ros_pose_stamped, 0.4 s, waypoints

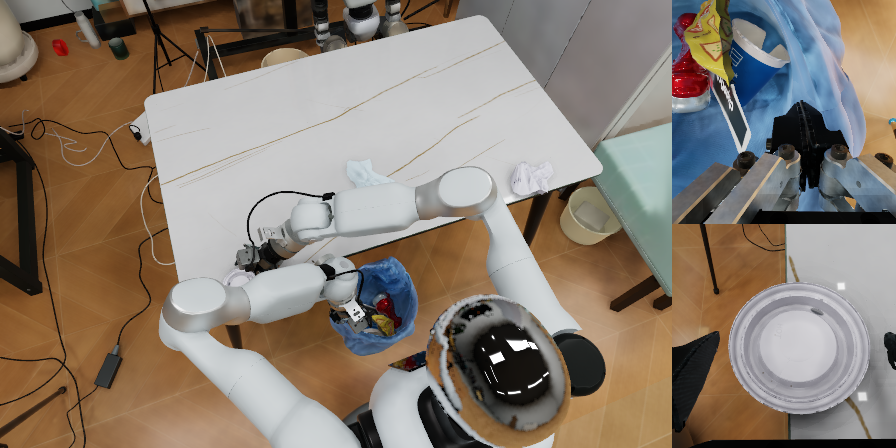R 483 297 785, 1 69 -73, 100 -2 0, 101. L 331 41 629, -7 -12 -99, -26 96 -10, 4. Camera -30 214 1936, 45 -16 -88, -34 -94 0
right_pose: {position: {x: 0.4834, y: 0.2974, z: 0.7846}, orientation: {x: -0.664, y: -0.651, z: -0.263, w: 0.258}}
right_gripper: {position: 0.1014}
left_pose: {position: {x: 0.3307, y: 0.0412, z: 0.6292}, orientation: {x: 0.128, y: -0.989, z: 0.055, w: 0.042}}
left_gripper: {position: 0.0039}

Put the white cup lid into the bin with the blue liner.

right_pose: {position: {x: 0.4821, y: 0.3031, z: 0.7687}, orientation: {x: -0.667, y: -0.646, z: -0.262, w: 0.262}}
right_gripper: {position: 0.0976}
left_pose: {position: {x: 0.3310, y: 0.0412, z: 0.6292}, orientation: {x: 0.129, y: -0.989, z: 0.056, w: 0.042}}
left_gripper: {position: 0.0000}
